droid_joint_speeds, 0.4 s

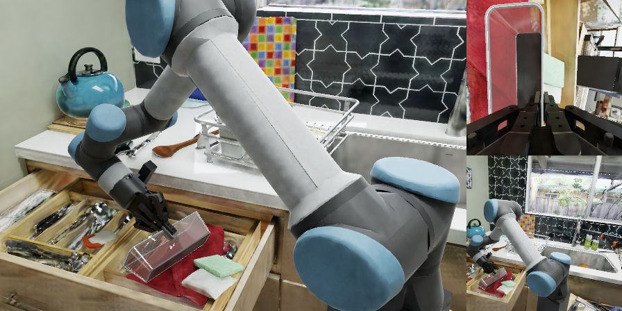R joints -175 -37 82 -80 -102 81, 470 121 178, -78 -28 -57, -53 -21 82, 3. Camera -221 538 749, 68 -60 -43, -66 -75 0

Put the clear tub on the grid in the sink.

[-0.02, -0.73, 0.46, -0.02, -0.12, -0.09, 1.00]
